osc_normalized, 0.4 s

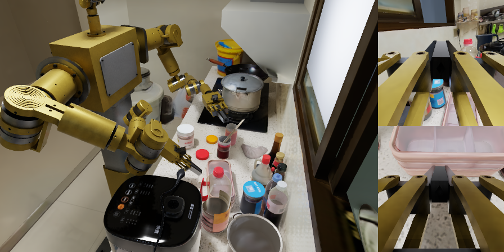R 390 -50 82, 68 22 -70, 32 -95 1, 0. L 468 57 313, 53 -85 5, -84 -53 -14, 0. Camera 626 -814 873, -28 78 -56, 94 34 0

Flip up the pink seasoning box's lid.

[0.000, 0.000, 0.000, 0.000, 0.000, 0.000, 1.00, 0.129, -0.118, -0.225, 0.102, 0.100, 0.009, 1.00]
